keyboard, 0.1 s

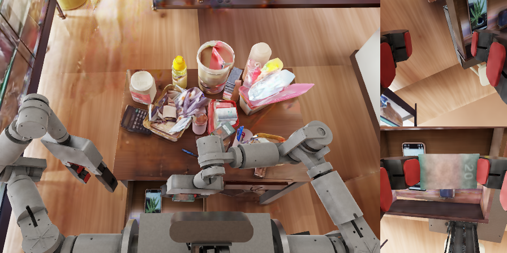R -19 1176 208, -21 98 5, 98 21 1, 64. L -345 1090 236, 14 95 -27, 91 -23 -34, 106. Camera 1226, 1 92 40, 100 -1 0

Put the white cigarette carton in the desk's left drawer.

R> d1 f3 w1 x12 L> x1
